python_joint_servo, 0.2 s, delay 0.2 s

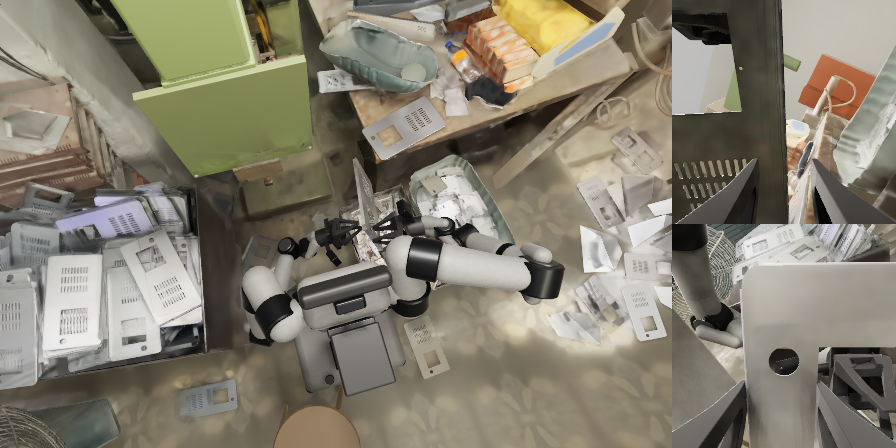R joints -63 113 -109 -129 55 -31 -63, 162 -140 189, 11 98 -18, 92 -17 -36, 39. L joints 22 23 -26 -110 -64 -71 0, 229 -110 69, -3 -95 33, -36 -29 -88, 30. Camera -88 42 1302, 27 -7 -96, -26 -97 0
right.servo_j([-1.102, 1.967, -1.910, -2.245, 0.963, -0.540, -1.103])
right.gripper.move(0.039)
left.servo_j([0.387, 0.405, -0.456, -1.912, -1.113, -1.234, 0.002])
left.gripper.move(0.030)

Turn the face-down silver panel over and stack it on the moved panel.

right.servo_j([-1.149, 1.963, -1.771, -2.223, 1.042, -0.375, -1.075])
right.gripper.move(0.000)
left.servo_j([0.391, 0.480, -0.355, -1.894, -1.106, -1.327, 0.084])
